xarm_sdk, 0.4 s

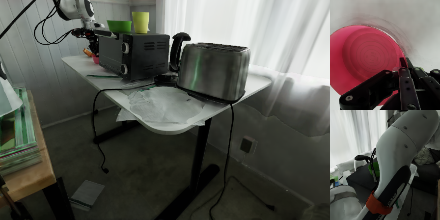R 484 509 29, 4 -17 -98, -15 97 -18, 2. Camera 114 -646 258, 57 66 -48, 77 -64 3
arm.set_servo_cartesian([484.2, 508.6, 29.5, -169.8, 0.8, -171.1])
arm.set_gripper_position(22)

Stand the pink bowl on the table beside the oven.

arm.set_servo_cartesian([482.0, 506.2, 29.8, -169.8, 0.7, -171.2])
arm.set_gripper_position(2)
